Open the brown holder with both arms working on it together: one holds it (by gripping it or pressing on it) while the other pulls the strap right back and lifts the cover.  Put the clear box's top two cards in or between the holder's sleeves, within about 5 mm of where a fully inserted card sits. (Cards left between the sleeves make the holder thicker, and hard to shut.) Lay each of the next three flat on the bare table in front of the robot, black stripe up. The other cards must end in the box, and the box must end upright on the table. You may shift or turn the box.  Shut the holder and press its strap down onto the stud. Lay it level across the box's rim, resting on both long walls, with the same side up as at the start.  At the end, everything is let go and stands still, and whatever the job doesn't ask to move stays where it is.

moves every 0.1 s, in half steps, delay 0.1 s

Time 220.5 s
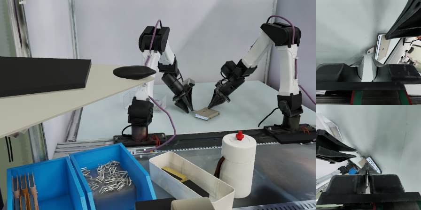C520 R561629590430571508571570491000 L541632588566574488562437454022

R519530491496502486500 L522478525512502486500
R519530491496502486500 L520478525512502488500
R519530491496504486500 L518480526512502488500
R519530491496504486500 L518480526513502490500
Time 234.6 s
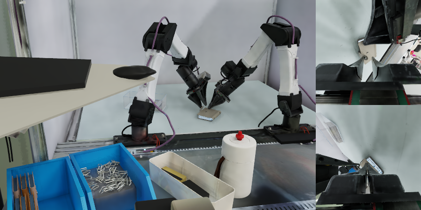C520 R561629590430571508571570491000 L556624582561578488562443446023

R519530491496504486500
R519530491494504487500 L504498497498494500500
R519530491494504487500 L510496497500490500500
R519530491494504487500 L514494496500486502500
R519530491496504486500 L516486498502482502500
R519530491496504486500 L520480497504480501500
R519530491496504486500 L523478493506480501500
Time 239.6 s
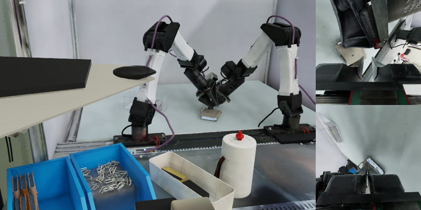C520 R561629590431572508571570491000 L567621573567573489563436456023

R518528495496504488500 L457544526512486527500
R517528493496504488500 L462538528512486525500
R517528493496504486500 L469528525511490521500
R517528491496504486500 L479520521511492517500
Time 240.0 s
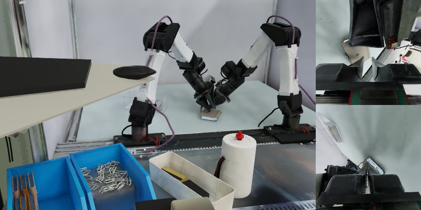C520 R561629590431572508571570491000 L564625574563577492568440458023

R517528491496504486500 L484514516510494515500
R517528493496504486500 L488510512508496511500
R519528493496504486500 L493506507505498507500
R519528493494504487500 L496502503
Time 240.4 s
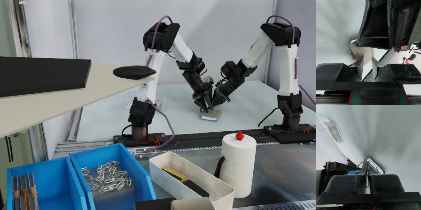C520 R561629590431572508571570491000 L562627576559581496572445458023

R519528493496504486500
R517528491496504486500
R517528493496504486500
R517528493496504486500
R517528493496504486500 L500490498502490498500
R517528493496504486500 L500482500504480497500
R509512495497502492500 L498474500505470495500
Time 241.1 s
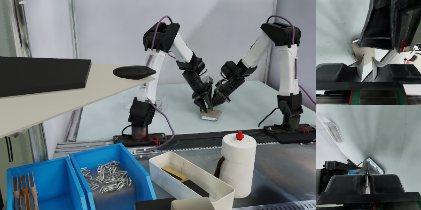C520 R561629590431572508571570491000 L561627576558581498573446458023

R502496498498500498500 L499466504505462495500
R502476498497502492500 L501446508507470495500
R501458496496506486500 L508424515509480493500
R503450490494512473514 L485422520509488491500
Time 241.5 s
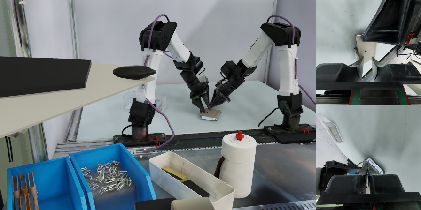C520 R562629590432573508572569491000 L558626575556582506579448468023

R504446483492518463506 L457428521507492491500
R499448482492514473505 L462442520505494493500
R495454477489514477520 L446452518505498493500
R487448478490516485526 L443464508503504493500
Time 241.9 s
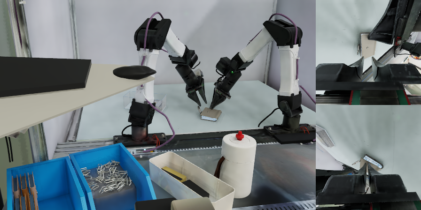C520 R564628589450586510585551485006 L553619578556582511581449472023

R482448474492514485520 L438468505503506492500
R488456473492512489500 L450468501503504490500
R486454472489514492528 L459474494503506490500
R482454472489514494528 L470476488501508492500
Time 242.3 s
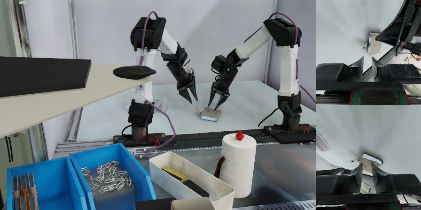C520 R564627587462592511590539480032 L543617581556582512582449473023

R481454470489514492520 L472478490501508492500
R481458470489512494500 L475478494501506492500
R471454484492512501500 L481476495503506490500
R464452489494514503528 L491476491503506490500
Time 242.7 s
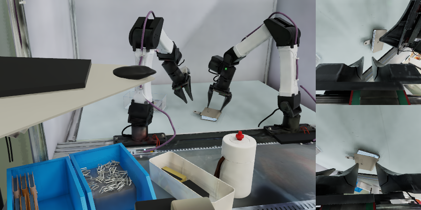C520 R567627582475596508593526476056 L538617581555583511581449472023

R462454487494514501528 L499478492503506490500
R459456484494516499520 L505478491503504490500
R461456482494516499500 L507480491501504490500
R464458487494516503500 L507480491501502490500
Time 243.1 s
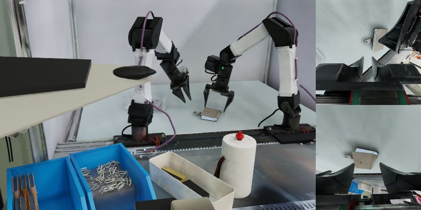C520 R567627580485599508595517472083 L536617581556582511581449471023

R467458493495514509500 L507480491501502490500
R465460499496512515500 L505482493501502492500
R462460500496510517500 L504486497501502494500
R458460500497508519500 L502494500
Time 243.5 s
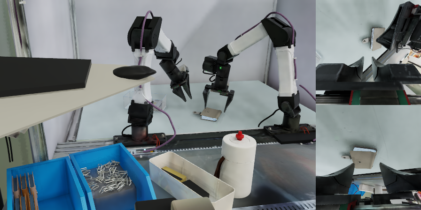C520 R567626579491599507594511469083 L537614580559580510579446470023

R456458502497506521500
R460462500497504521500
R471472494496502517500
R481482493498502512500
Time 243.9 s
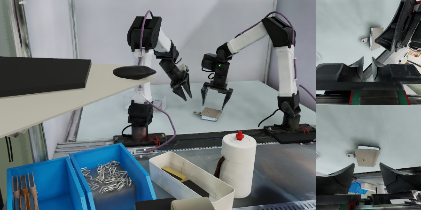C520 R564624579488599507593514466083 L537614580560580510578445470023

R487484496499500508500
R492486499501500508500
R494488503503498506500
R497490505
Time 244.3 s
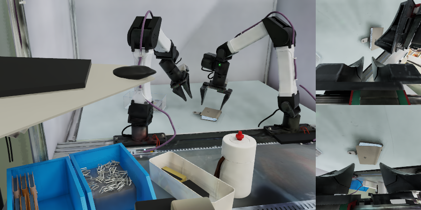C520 R562622578484599505592516465083 L537614580560580510578445470023

R499498506
R501502504
R503504504
R503504504
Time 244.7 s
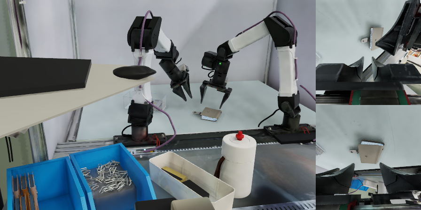C520 R562621578482598506592518465083 L537614580560580510578445470023

R502504502
R502504502
R502504500
R502504502
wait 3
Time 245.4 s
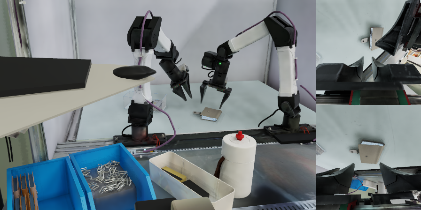C520 R562621578482598506592519466083 L537614580560580510578445470023

R505508507504502514480
R509514517506502527480
R515518520508502541464
R516514524509500549478
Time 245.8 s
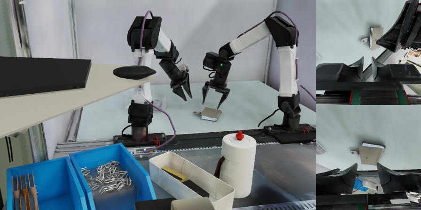C520 R563623580477597508591524466061 L537614580560580510578445470023

R502506528514498557464 L508520511499500496500
R492504527515494560478 L515536520497502490500
R490502526517494560464 L522552529496502484500
R490500526517494562478 L529556534497504478500
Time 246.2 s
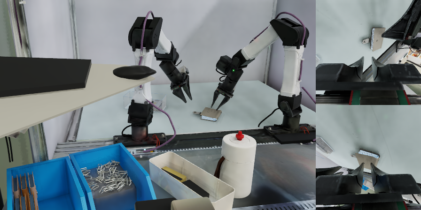C520 R567627583458590513583544464018 L537618581560580508578445471023

R485500518515494548488 L535546533500506474500
R479496511511492535500 L535538531502506473500
R479496507509492523500 L532526524502506475500
R484508502506494513500 L527518516503504479500
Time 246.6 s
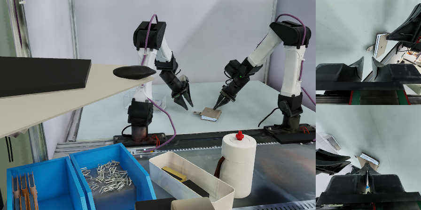C520 R567628587441579517572561467000 L540627585565576504574438474023

R493524493499496508500 L524512511506504483500
R498530486497496505500 L519506505506504487500
R505532481494496501500 L516506500504502489500
R509528480494498499500 L515510494501502492500
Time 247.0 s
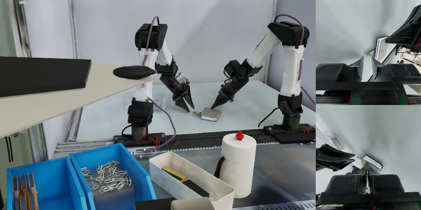C520 R565628589439576520570564470000 L542630587568573505571436472023

R511530480493498497500 L515512490499502492500
R515534480491500493500 L512512486497502492500
R519540479491500491500 L510510484497502492500
R521544479490500489500 L510506484497502492500
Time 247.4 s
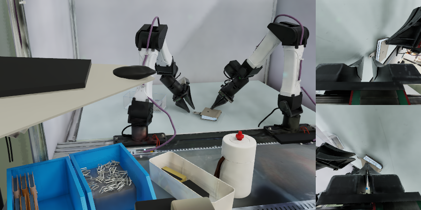C520 R565629589438576520570565471000 L542631588568573506571436471023

R521542479490500489500 L510504484497502494500
R521542477490500489500 L510502484495502495500
R521542477490500489500 L510504484495502495500
R521542477490500489500 L508502487495500495500
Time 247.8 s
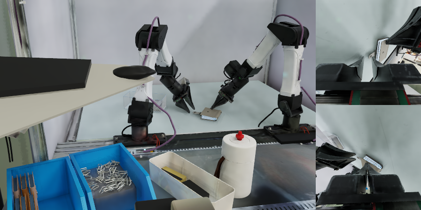C520 R565629589438576520570565471000 L543631588569572506570435471023

R521540477490500489500 L506502489
R521540477491500491500 L505500495
R521540477491500491500 L506498499
R521540477490500489500 L504498499
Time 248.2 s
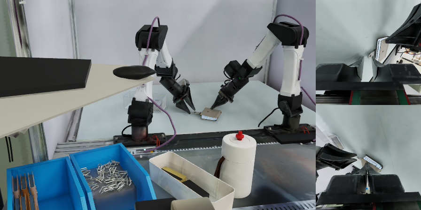C520 R565629589438576520570565471000 L543632587570571505569433472023

R521540477490500489500
R521540477490500489500
R521540477490500489500
R521540477490500489500
R521540477490500489500
R500500500500500500500
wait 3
R504506499500500498500 L504502497
R506512499499502496500 L508502497
R510518497497502494500 L511502494
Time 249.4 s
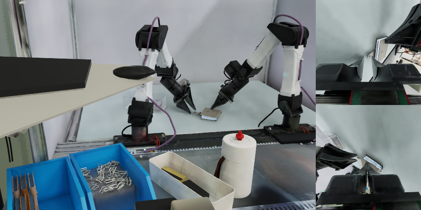C520 R565629589438575520570565471000 L544632586571571504569433472023

R512522496497502492500 L514502496
R516528496497502490500 L512502498
R517534493496504488500 L510500501
R517532493496504488500 L510498501
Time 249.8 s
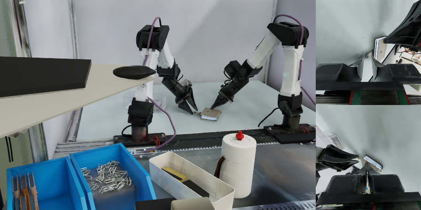C520 R565629589438575520570565471000 L546632585571571503568433472023

R517532493496504488500 L512494500
R518532495496504488500 L514490498505498503500
R518532495496504488500 L514482500505498505500
R518532495496504488500 L514476502505498507500
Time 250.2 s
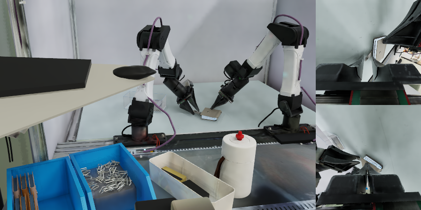C520 R565629589438575520570565471000 L548632584571571502568433472023

R517532493496504488500 L513468506505498509500
R517532493496504488500 L515460508506500513500
R518532495496504488500 L518454512508500515500
R518532495496504488500 L512456514510498513500
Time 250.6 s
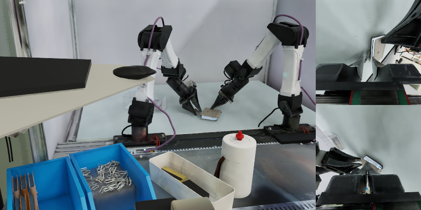C520 R565629589438575520570565471000 L550631582568573500570435472023

R518532495496504488500 L510458513510498513500
R518532495496504488500 L508462513508496515500
R518532495496504488500 L510462515509498517500
R518532495496504488500 L508464515510498513500
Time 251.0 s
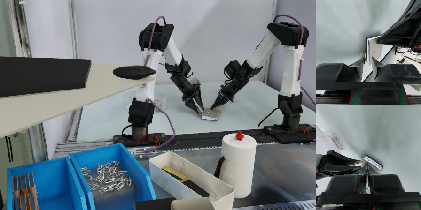C520 R565629589438575520570565471000 L552629581564577499573439471023

R517532493496504488500 L510464515510498511500
R517532493496504488500 L514466512510498511500
R518532495496504488500 L518464512510498513500
R519532495496504488500 L516464512509498509500
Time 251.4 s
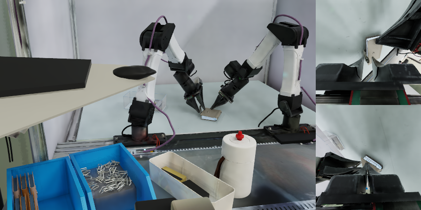C520 R565629589438575520570566471000 L553629581559581500577444469023

R519532495496504488500 L514466514509498505500
R517532493496504488500 L510470515508498501500
R517532493496504488500 L509470517508498501500
R517530493496504488500 L509470517508498499500
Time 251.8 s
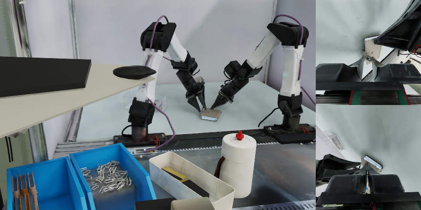C520 R565629589438575520570566471000 L554628580556583500579447469023

R519532495496504488500 L509470517508498499500
R519532495496504488500 L506474515506498499500
R519532495496504488500 L499482510
R517532493496504488500 L497488505
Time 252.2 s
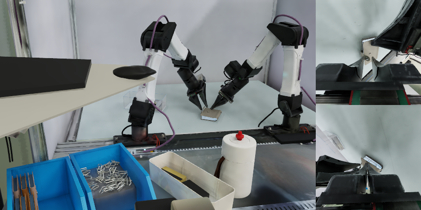C520 R565629589438575520570566471000 L556625582557582502578447468023

R517530493496504488500 L494496501
R517532493496504488500 L494500501
R519532495496504488500 L496502501
R519532495496504488500 L496504501
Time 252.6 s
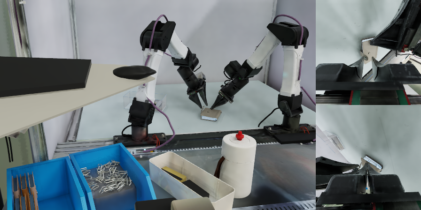C520 R565629589438575520570566471000 L556624582556583503579447468023

R519532493496504488500 L498502502
R517532493496504488500
R517532493496504488500
R517532493496504488500
R519532495496504488500 L504500497501500504500
R519532495496504488500 L509498495501502508500
R519532495496504488500 L511498494500502512500
R517532493496504488500 L517500491500504514500
